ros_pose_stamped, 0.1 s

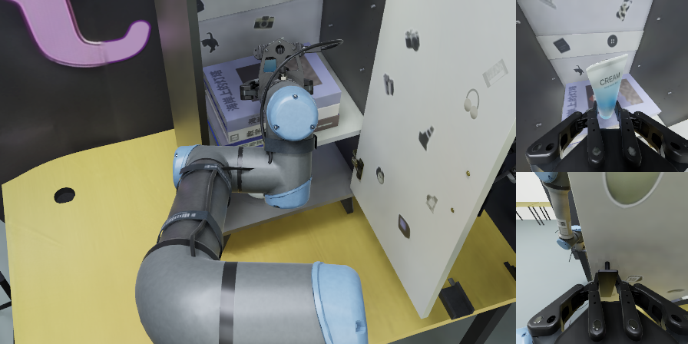R 268 -223 557, -2 82 -57, 100 3 0, 33. L 648 10 493, 82 -19 -54, -22 -98 1, 36. Camera -190 322 1307, 60 -20 -77, -32 -95 0
right_pose: {position: {x: 0.2684, y: -0.2228, z: 0.5572}, orientation: {x: -0.618, y: -0.636, z: -0.323, w: 0.331}}
right_gripper: {position: 0.0327}
left_pose: {position: {x: 0.6480, y: 0.0098, z: 0.4928}, orientation: {x: 0.873, y: -0.096, z: 0.475, w: 0.056}}
left_gripper: {position: 0.0356}

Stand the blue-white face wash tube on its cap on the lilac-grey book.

right_pose: {position: {x: 0.2684, y: -0.2227, z: 0.5572}, orientation: {x: -0.618, y: -0.636, z: -0.324, w: 0.331}}
right_gripper: {position: 0.0000}
left_pose: {position: {x: 0.6604, y: 0.0084, z: 0.4855}, orientation: {x: 0.874, y: -0.095, z: 0.474, w: 0.055}}
left_gripper: {position: 0.0000}
